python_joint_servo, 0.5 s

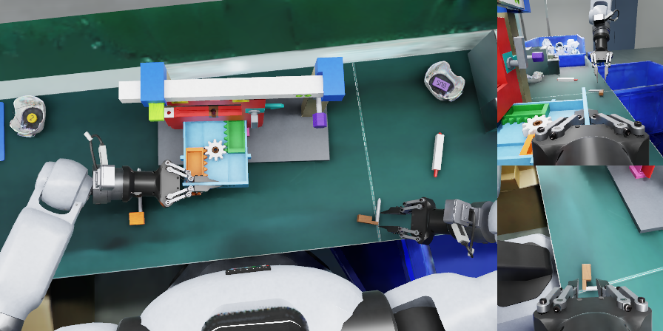R joints -99 -28 -8 117 40 28 -10, 179 -297 48, 15 60 -79, 97 -25 -1, 27. L joints 66 -42 -9 -103 -27 -6 66, 282 40 125, -8 -96 -26, -100 8 0, 6. Camera 120 -3 1273, 17 -2 -99, -11 -99 0
right.servo_j([-1.727, -0.482, -0.143, 2.037, 0.698, 0.488, -0.166])
right.gripper.move(0.027)
left.servo_j([1.151, -0.729, -0.165, -1.795, -0.474, -0.108, 1.160])
left.gripper.move(0.006)

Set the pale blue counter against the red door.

left.servo_j([1.124, -0.730, -0.145, -1.779, -0.481, -0.108, 1.160])
left.gripper.move(0.000)
